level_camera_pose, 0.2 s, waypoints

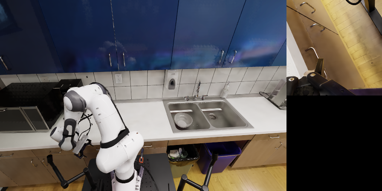R -440 1003 638, 48 87 12, -35 32 -88, 87. Camera 1219, 0 57 82, 100 0 0
R390751410548587512465532412087

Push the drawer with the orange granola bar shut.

done
